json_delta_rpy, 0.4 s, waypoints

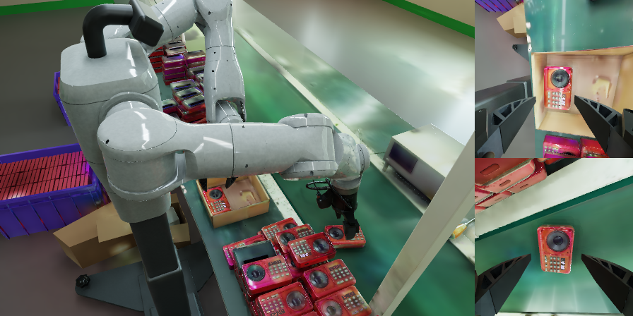R 532 -192 62, 9 -18 -98, 33 93 -14, 89. L 208 74 98, -15 0 -99, 99 0 -15, 78. Camera -1 -632 878, 28 69 -67, 93 -37 0

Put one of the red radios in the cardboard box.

{"right": {"position": {"x": 1.0, "y": 0.5, "z": 0.2}, "rotation": {"roll": -0.1, "pitch": 0.0, "yaw": 0.1}, "grip": 0.99}, "left": {"position": {"x": 2.0, "y": -0.4, "z": 9.7}, "rotation": {"roll": 0.0, "pitch": -0.2, "yaw": 0.2}}}
